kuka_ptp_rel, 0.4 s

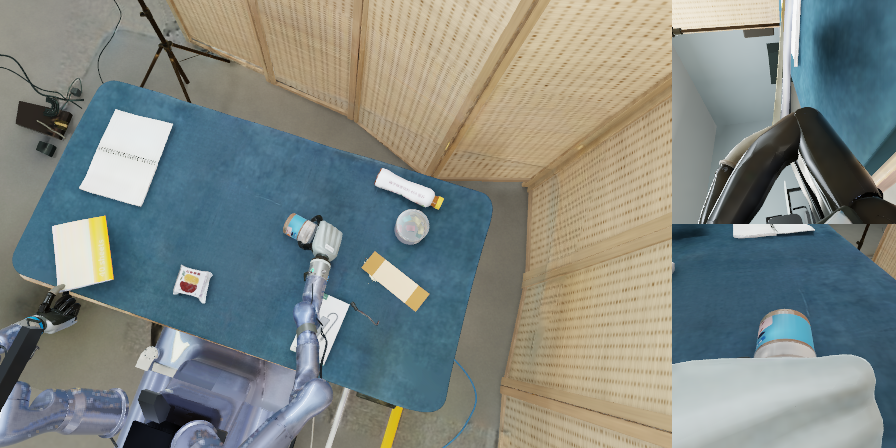R joints 46 -111 65 -44 -42 13 -43, 589 -151 47, 15 82 -55, 98 -17 1, 68, tips -16 87 126, -28 140 141, -29 80 83, -46 75 78, -61 73 66. L joints 30 -63 -54 -116 -52 23 -20, 214 455 81, 90 41 -13, -15 2 -99, 7, tips 10 98 106, 33 107 138, 31 75 86, 43 76 68, 56 77 54. Camera 321 -333 1385, 23 8 -97, 32 -95 0

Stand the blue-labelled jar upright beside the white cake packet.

R: PTP_REL {A1 0.00, A2 0.04, A3 -0.16, A4 -0.07, A5 0.06, A6 0.11, A7 0.08}
R: GRIP(23.8)
L: PTP_REL {A1 5.09, A2 -5.20, A3 9.14, A4 10.50, A5 4.09, A6 -17.87, A7 7.52}
L: GRIP(0.0)
